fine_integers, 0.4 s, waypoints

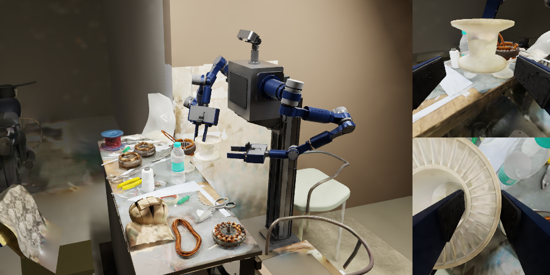R 318 38 228, 26 26 -93, 71 -70 0, 39. L 185 149 183, 81 -58 -6, -58 -82 -1, 86. Camera 896 1742 897, -32 -88 -34, -94 34 0
31777,3751,22776,-27239,-11344,-5255,3915,18525,14868,18266,19309,-6247,18230,8600

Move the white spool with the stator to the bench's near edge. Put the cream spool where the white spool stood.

31460,5270,20412,-27229,-11336,-5256,0,18340,15179,18364,19324,-6262,18232,8600
